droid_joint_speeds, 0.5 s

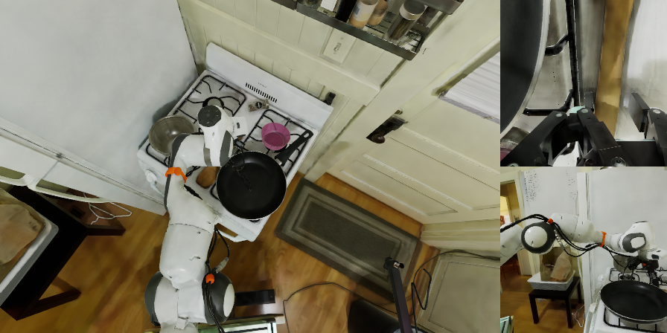R joints 3 53 -19 -57 8 119 30, 815 -144 38, 17 -17 -97, 67 74 -1, 40. Camera 412 -168 976, 29 -3 -96, -10 -100 0

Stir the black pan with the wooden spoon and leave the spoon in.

[0.00, 0.00, 0.00, 0.00, 0.00, 0.00, 0.00, 0.54]
